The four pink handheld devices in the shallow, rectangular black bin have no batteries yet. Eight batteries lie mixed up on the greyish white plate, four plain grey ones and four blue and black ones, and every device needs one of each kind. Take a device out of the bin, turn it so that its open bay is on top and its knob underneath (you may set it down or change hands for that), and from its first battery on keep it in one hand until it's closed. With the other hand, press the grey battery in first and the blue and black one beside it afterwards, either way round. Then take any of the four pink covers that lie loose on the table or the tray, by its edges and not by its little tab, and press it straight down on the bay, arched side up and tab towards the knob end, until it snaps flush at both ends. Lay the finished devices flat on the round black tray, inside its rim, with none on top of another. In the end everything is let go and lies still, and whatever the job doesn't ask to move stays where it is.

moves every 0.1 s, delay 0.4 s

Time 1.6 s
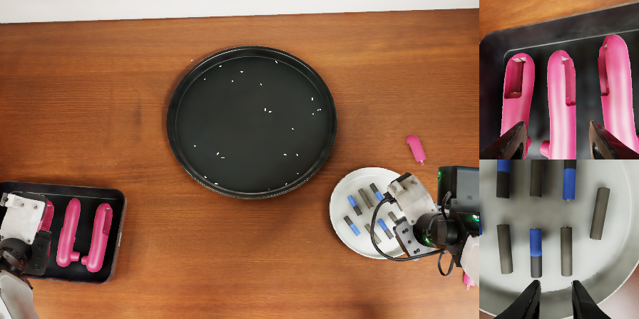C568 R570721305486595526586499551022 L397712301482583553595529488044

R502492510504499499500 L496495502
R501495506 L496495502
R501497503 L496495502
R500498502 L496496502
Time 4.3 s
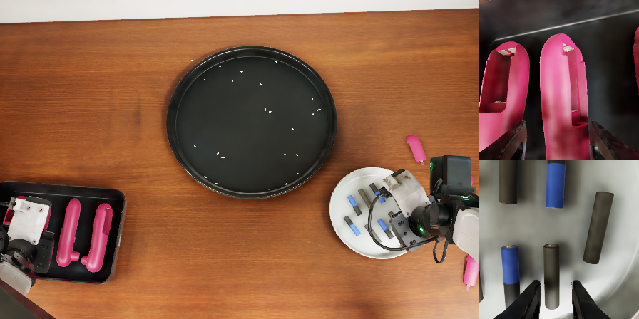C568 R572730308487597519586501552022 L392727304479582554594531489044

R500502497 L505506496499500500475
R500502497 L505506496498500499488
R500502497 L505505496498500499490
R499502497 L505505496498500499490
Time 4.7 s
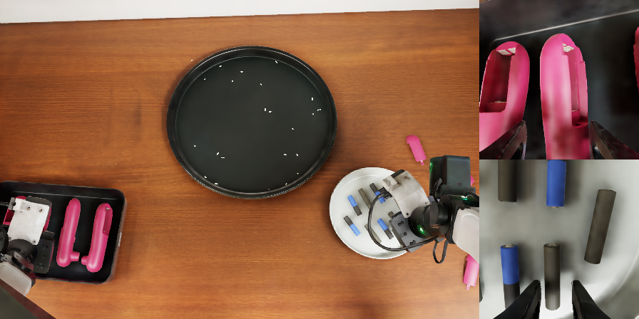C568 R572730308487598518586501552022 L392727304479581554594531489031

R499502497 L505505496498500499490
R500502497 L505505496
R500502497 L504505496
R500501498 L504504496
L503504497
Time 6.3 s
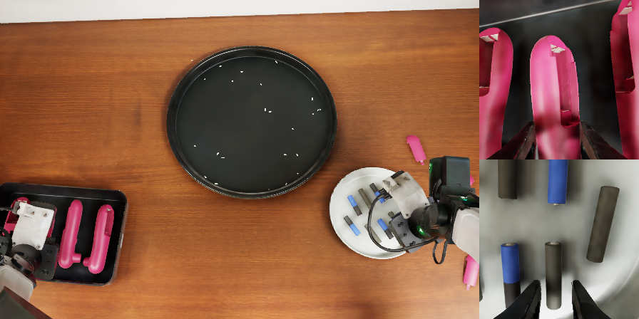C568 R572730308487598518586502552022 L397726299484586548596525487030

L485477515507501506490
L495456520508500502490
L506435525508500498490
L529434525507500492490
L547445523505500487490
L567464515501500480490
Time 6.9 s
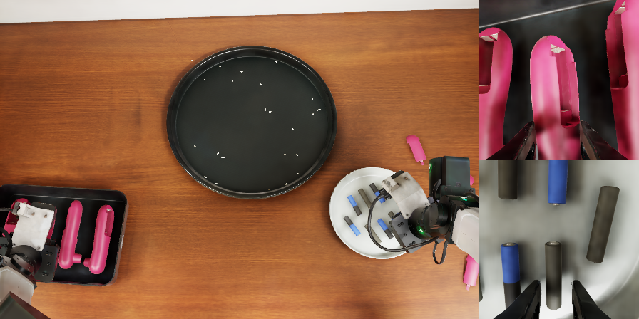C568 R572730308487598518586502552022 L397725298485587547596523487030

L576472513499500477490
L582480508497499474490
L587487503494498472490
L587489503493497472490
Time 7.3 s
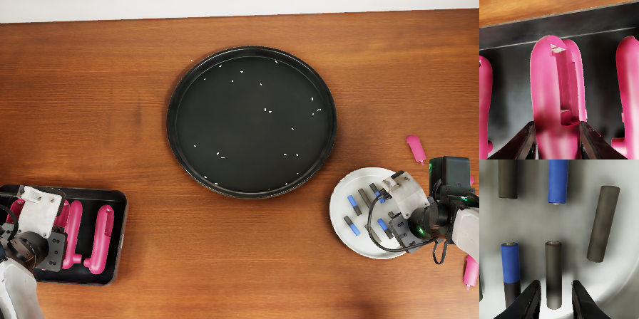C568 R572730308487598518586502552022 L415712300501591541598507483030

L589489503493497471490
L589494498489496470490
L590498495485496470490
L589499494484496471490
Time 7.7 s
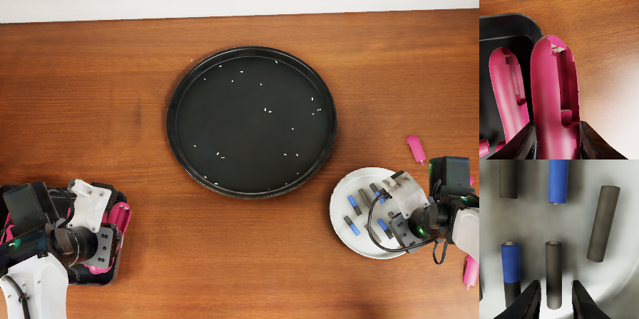C568 R572730308487598518586502552022 L443710298526592530595481477030

L589501491482497471490
L586503489482499473490
L583506488482501474490
L571514488483502477490
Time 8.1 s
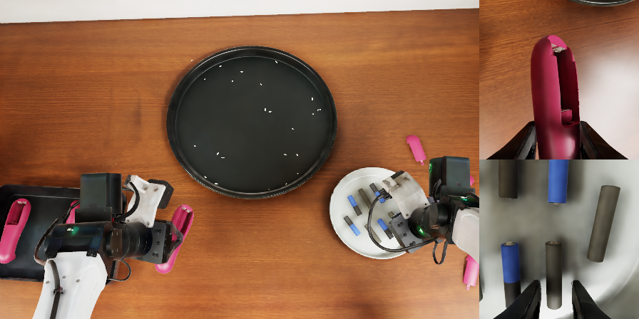C568 R572730308487598518586502552022 L471711297548586518587456476030

L560521488485502479490
L543525490488502483490
L532524491490502486490
L522515497494502489490
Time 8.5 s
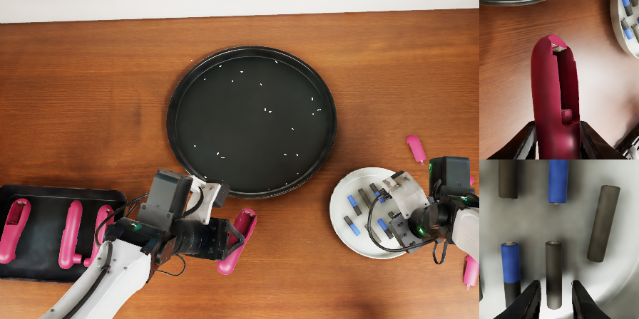C568 R572730308487598518586502552022 L498715297568573509572435477030

L517507502498502491490
L513497505500502492490
L510491504501502494490
L509490502500502495490
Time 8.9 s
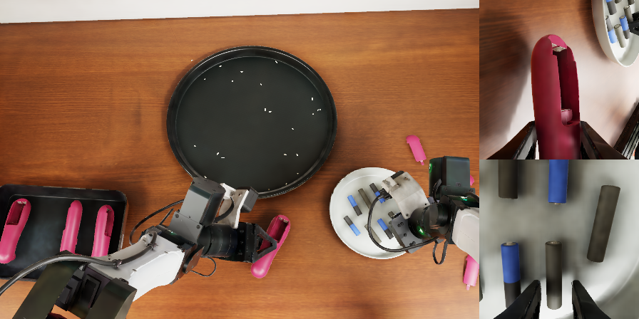C568 R572730308487598518586502552022 L508725297577563504563425481030

L508489503501502495490
L509489503501502495490
L508489503501502495490
L507497500500502495490
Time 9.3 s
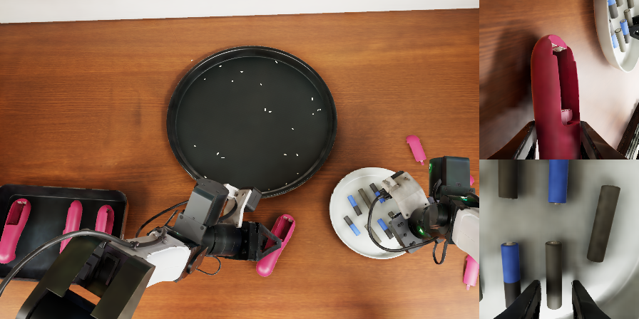C568 R572730308487598518586502552022 L509726298579561505561423481030

L505505497499502496490
L503510495497502498490
L502511493497502499490
L503505498
L503504499499501498490
R500500500500500500478 L503502500
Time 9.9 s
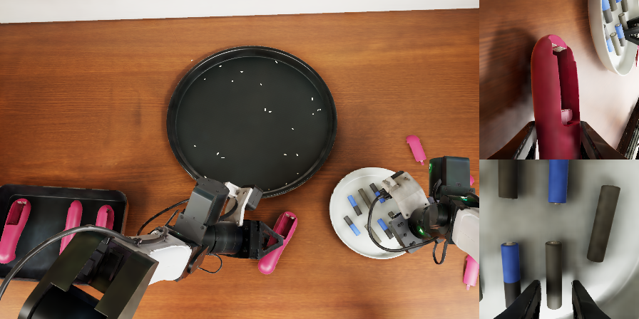C568 R572730308487598518586502552022 L510727298580560505559422480030

R500500500500500500478 L503501500500500499490
R500500500500500500491 L502501500500500500514
R500500500500500500491 L502501500500500500511
R500500500500500500491 L502501500500501500506
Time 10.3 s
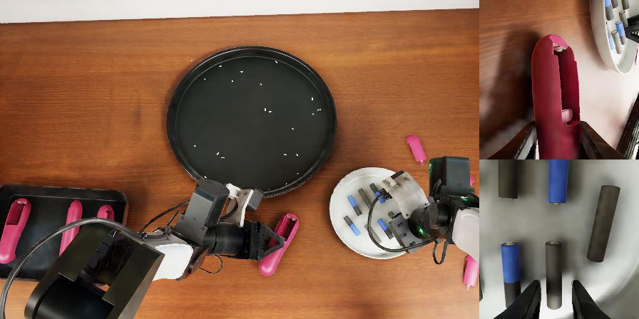C568 R572730308487598518586502552009 L511727298582558504557421479030

L502501500
L502501500
hold
L495492515506497502513
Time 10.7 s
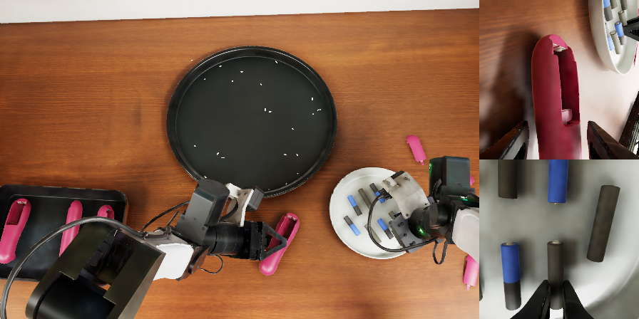C568 R572730308487598518586502552009 L511727299582558505557421479040

L488483529511493505513
R500480506502507500491 L481486523515490513521
R501459512504513499491 L476492515518487519514
R488455516500523499491 L479491509524487523512
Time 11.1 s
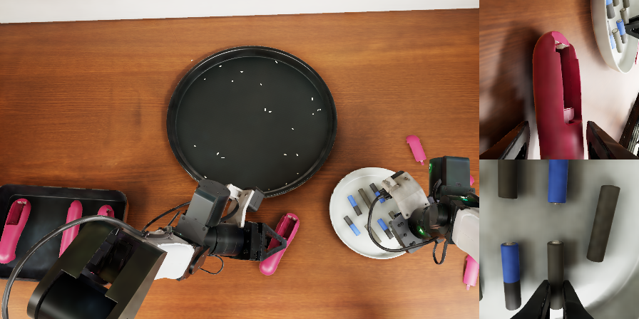C568 R572730308487598518586502552009 L512727298582557503557420479046

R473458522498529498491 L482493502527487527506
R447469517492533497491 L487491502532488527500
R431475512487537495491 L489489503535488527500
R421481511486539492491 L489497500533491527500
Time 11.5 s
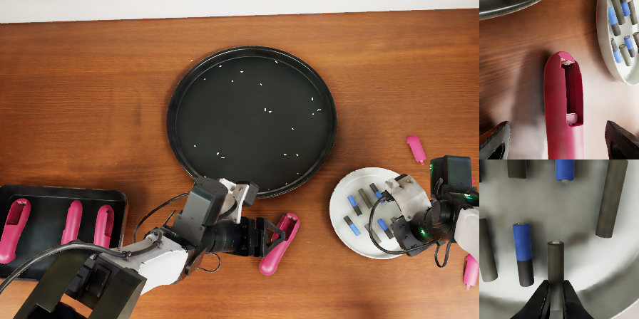C568 R571724306489599513590504544009 L507724301571568518570433475069

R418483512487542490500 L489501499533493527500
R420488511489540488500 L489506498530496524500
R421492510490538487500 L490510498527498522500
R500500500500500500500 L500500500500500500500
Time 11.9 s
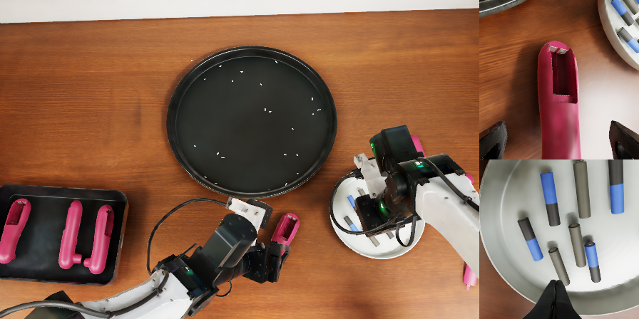C568 R549716307496600495598505522000 L509723295553575541584463459071

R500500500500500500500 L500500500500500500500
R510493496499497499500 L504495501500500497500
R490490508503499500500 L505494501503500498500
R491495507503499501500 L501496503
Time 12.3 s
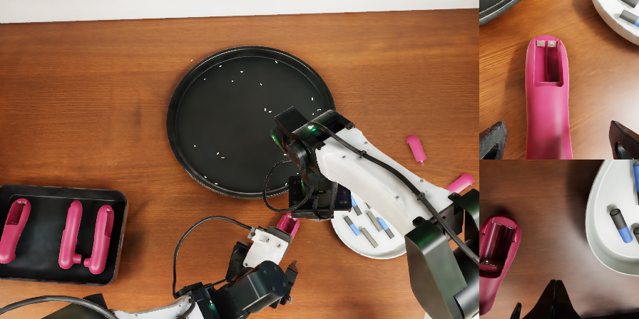C568 R526715308505598480600494496000 L510726291541573555586489450071

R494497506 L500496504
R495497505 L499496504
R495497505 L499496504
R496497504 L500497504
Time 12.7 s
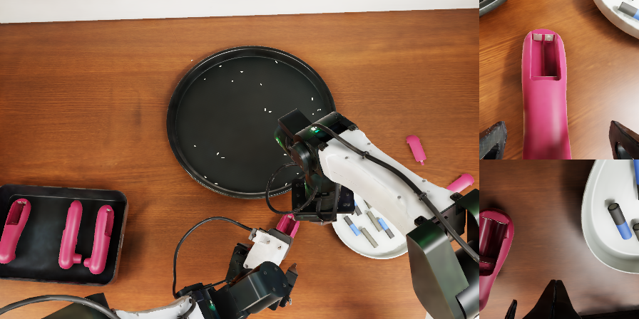C568 R531714306507597478600493498000 L510726291543573554585486450071

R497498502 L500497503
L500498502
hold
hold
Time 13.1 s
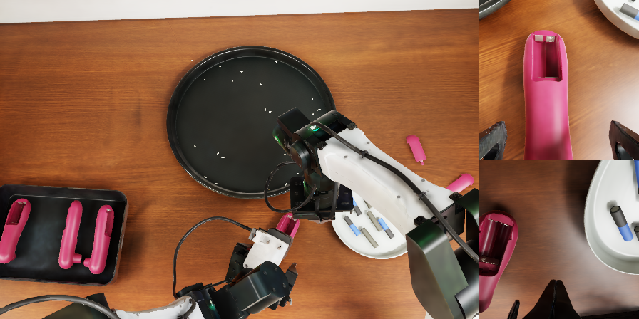C568 R530714307506598479600493498000 L510725292543572555586487451071

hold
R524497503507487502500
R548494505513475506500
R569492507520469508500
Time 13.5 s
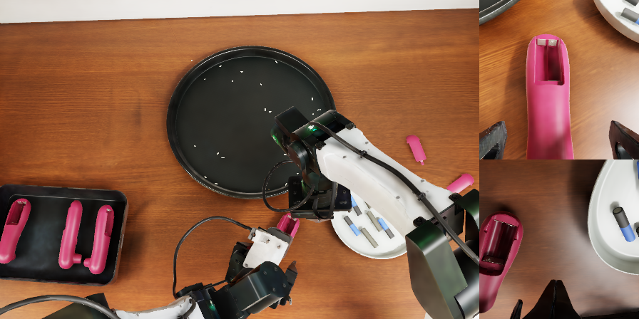C568 R529713307506598479600493498000 L510725292542572556586487451071

R577490512525469510500
R572497513527471508514
R567505510526474505509
R556507510522479502512
R546506511519483501506
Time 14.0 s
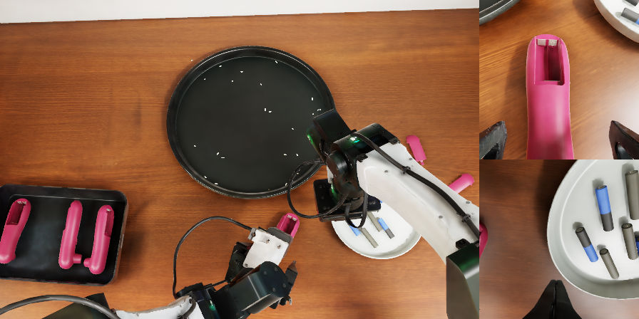C568 R546712312498600501599502515000 L510725292542572556586487451071

R526514507511486501512 L496503503506498504500
R512523502503488501509 L491507506512495509500
R502525496497491502505 L493509505513495509484
R500527492494494502500 L493511503511496508484
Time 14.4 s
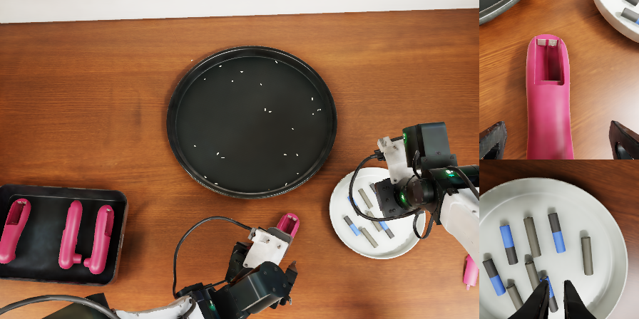C568 R568714320494595530596497529015 L510725292542572556586487451071

R499518491496496502500 L493508501508498506492
R499511492498497502500 L491509499504499506500
R499507492499498502500 L489509498502499506500
R499507492499498503500 L490510497500500506500
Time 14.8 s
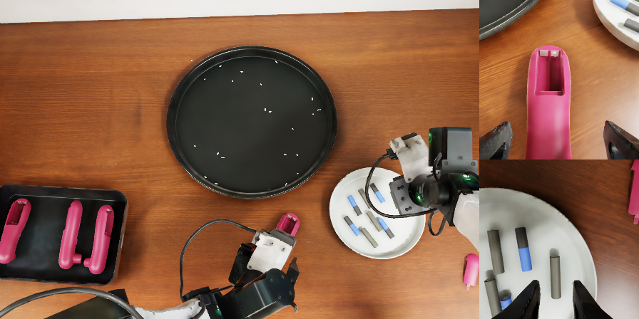C568 R571719322492595532593496536024 L512724294539565565588493453056

R499507492499498503500 L491510496500501506500
R499507492499498502500 L492510495500501505500
R499505493 L492510495500501505500
R500502496 L495506497500500503500
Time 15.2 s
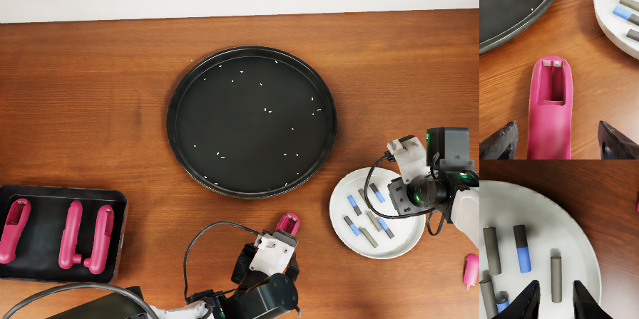C568 R571720322491595531593496537024 L512724295537563568589496455056

L498502500
hold
R500498501
R500498501
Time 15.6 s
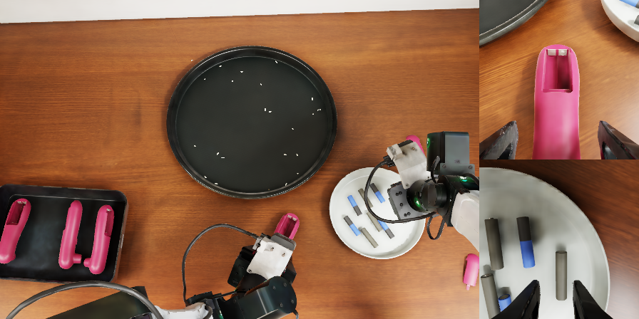C568 R571722320489595529592499538024 L510727294535565568589500454056

R500498501
R500498501
R500498501
R500498501
R500498501
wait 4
R505504496497501499500 L500502500499500500462
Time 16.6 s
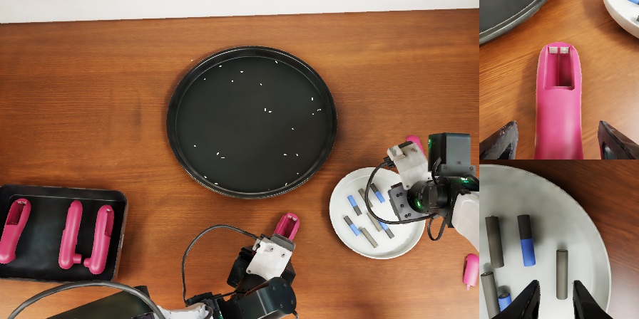C568 R571722320489595530592499538024 L510727294535564568589500454056

R509508492495501498500 L500504500499500501462
R510511490493501498500 L500502499499500500482
R508513489492501498500 L501501499499501500489
R505517492493500498500 L500501499499501500488
R504519496494500499500 L500501499499501500488
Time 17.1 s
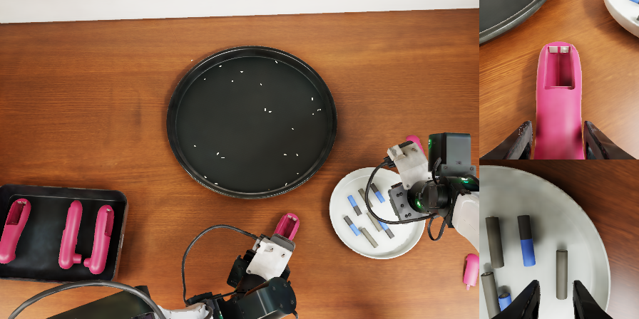C568 R571722320489595529593499538024 L510727294535564568589500454030

R504521497494500499500 L501501499496495494490
R504521496494500499500 L501501499493489487490
R504518496494500499500 L501501499491486484490
R503515496495500499500 L501501499490485483490
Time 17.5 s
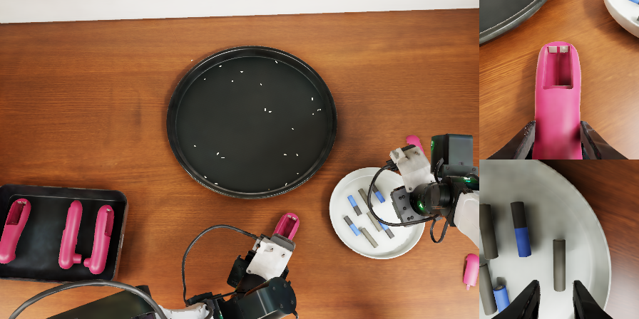C568 R572724319490596526593500537024 L510727294535564568589500454030

R503512497496500499500 L501501499492488486490
R503510497497500499500 L501501499494492489490
R503509497497500499500 L501501499495495493490
R503509496496500499500 L501501498497497496490
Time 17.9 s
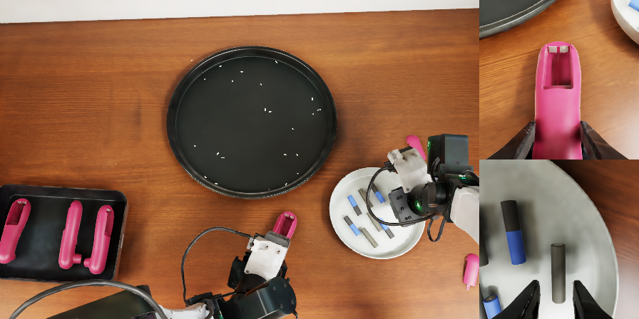C568 R572728318489597523593502537024 L509727294535564569593488464030

R503509495496500499500 L502501498497499497490
R503509496496500499500 L501501499
R503506497 L501501499
R502503498 L502501498
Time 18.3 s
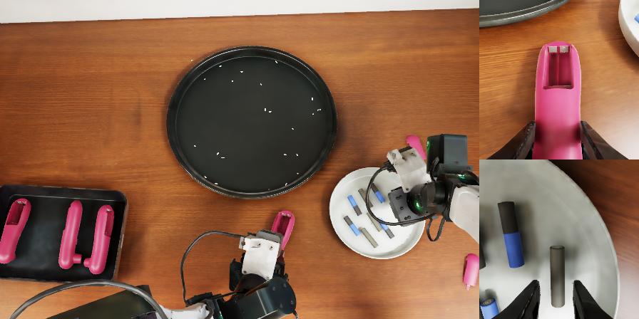C568 R572728319489597523593501537024 L509727294535564569594480471030

L502501498
L502501498
L501501498
L501501498
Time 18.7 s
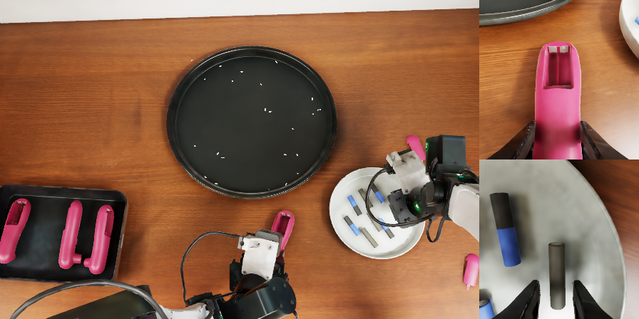C568 R573730318490597520593502537024 L509727294535563569594478472030

hold
R500500501500500500476
R500500501500500500476
R499500501500500500491
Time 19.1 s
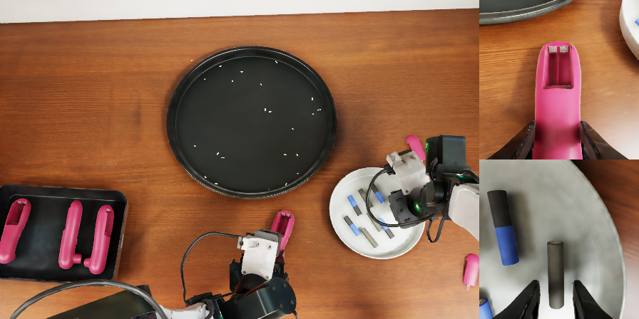C568 R573730318490598520593502537024 L509727294535563569594478473030

R499500501500500500491
R499500501500500500491
R499478507503505500491
R499456513505511499491
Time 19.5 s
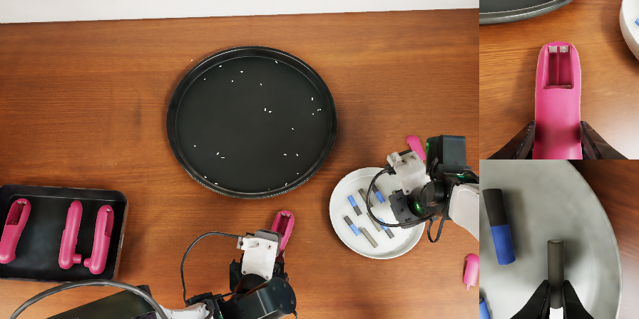C568 R574730318491598520593501537009 L509726294535564569594477473030

R485451514503519499491
R469453516501525498491
R442466506494528498491
R426474499489531497491
R417482497488533495491
R416486495487535493491
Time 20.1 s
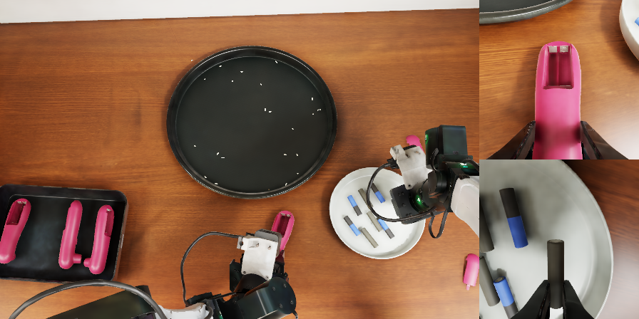C568 R569720317494599514596502527009 L509727294535564569594477473030

R418490494488534491491
R419493494489532490491
R428498494492528490491
R437501493493524491491
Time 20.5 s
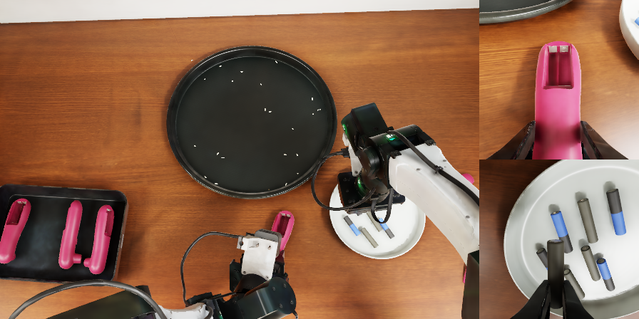C568 R543714313502600492600498507009 L510727294535564569594477473030

R455505493494518492491
R468508495495514493491
R482509495496510495491
R490509496497507497491
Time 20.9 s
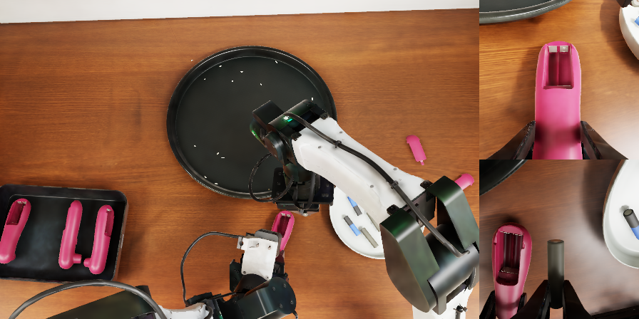C568 R519713309514596475597482486009 L510727294535564569594477473030

R493504497499504498491
R493500499
R493499500
R494498499
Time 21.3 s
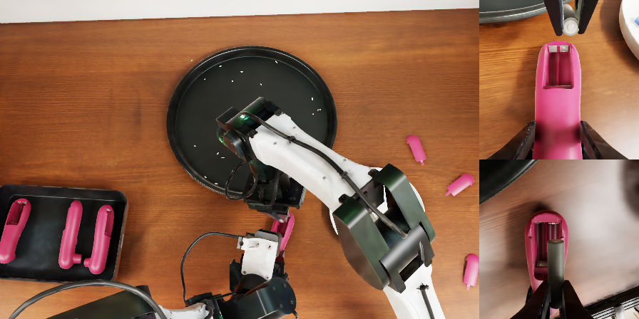C568 R513717308518592466594473478009 L510727294535564568594477473030

R494499499
R495499499
R496499500
R498499500
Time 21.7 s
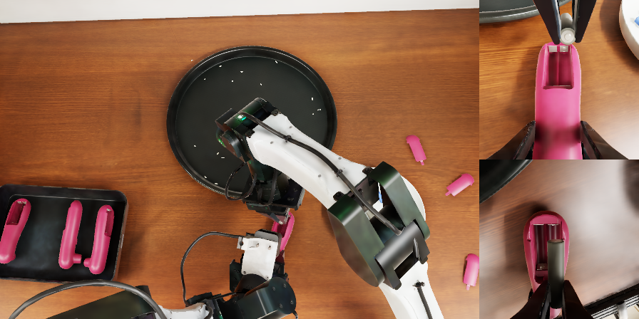C568 R513718307519592466593472477009 L510727294535564568593477473030

hold
hold
hold
R497506499498500502491
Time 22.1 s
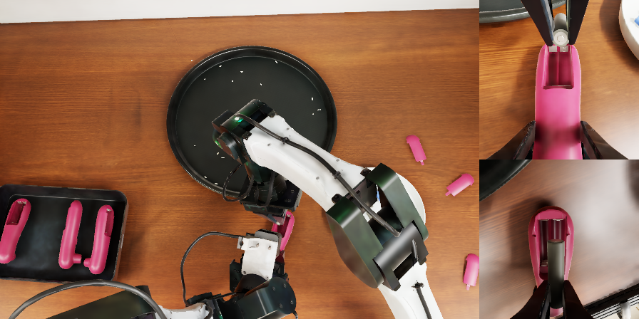C568 R512717307518592466593473476009 L510727294535564568593477473030

R494512498497500503491
R496517497496500501491
R500518495495499499491
R503515496495499498491
R503513497496499498491
R502510499
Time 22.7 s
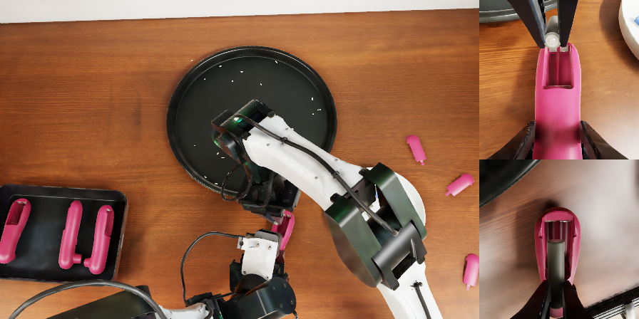C568 R511720307517592465593473475009 L510727294536564568593477473030

R501507501500499500491
R501504502
R501504501
R501503501
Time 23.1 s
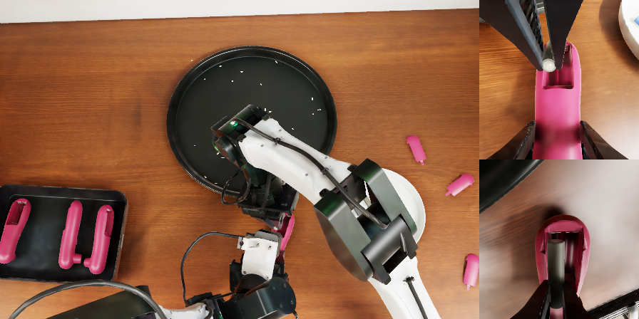C568 R511724306519590461592470476009 L510727294536564568593477473030

R501503501
R501503501
R502503500
R502503500
